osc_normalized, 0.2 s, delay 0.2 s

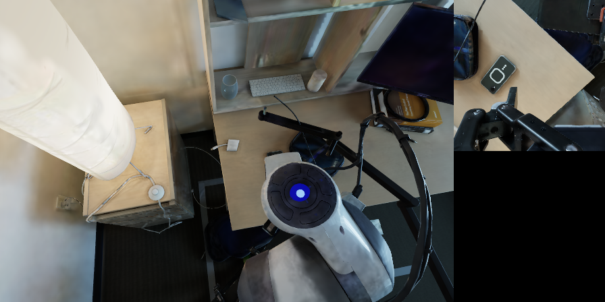R 271 -223 417, -9 -23 -97, -9 97 -22, 88. Camera 324 -60 981, 26 -27 -93, -71 -70 0

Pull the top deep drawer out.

[0.123, 0.134, -0.176, -0.042, -0.009, 0.090, -1.00]
